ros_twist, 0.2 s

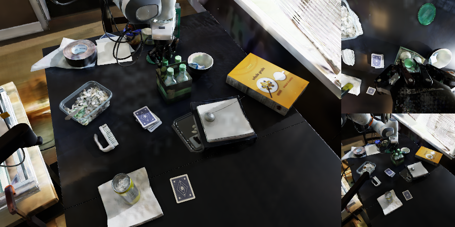R 663 -63 156, 0 0 -100, 98 21 0, 40. Camera 265 -736 844, 33 52 -79, 84 -54 -1

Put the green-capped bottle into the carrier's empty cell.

twist: {linear: {x: 0.004, y: -0.001, z: 0.176}, angular: {x: 0.00, y: -0.01, z: 0.03}}
gripper: {position: 0.080}
